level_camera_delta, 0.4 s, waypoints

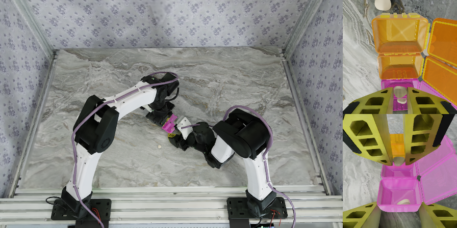R 2 951 465, -71 42 56, 62 1 78, 38. L -38 923 495, 12 99 -1, 60 -7 79, 11. Camera 963, -1 87 50, 100 1 0

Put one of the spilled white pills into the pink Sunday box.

R500500500500500500462 L505498498497500496490
